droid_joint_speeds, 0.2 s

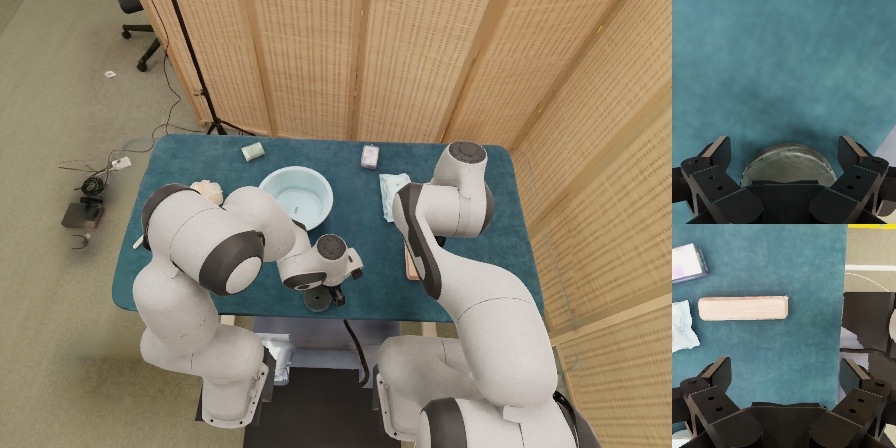R joints -1 -39 0 -153 -1 112 44, 326 -255 304, -4 -2 -100, -100 -2 4, 85. L joints -6 10 -32 -161 32 169 -53, 254 -6 26, 1 0 -100, -87 -50 -1, 85. Camera -129 -24 1196, 46 1 -89, 6 -100 2

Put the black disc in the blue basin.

[0.00, 0.00, 0.00, 0.00, 0.00, 0.00, 0.00, 0.00, -0.22, 0.00, 0.32, -0.10, 0.30, 0.15, -0.19, 0.00]
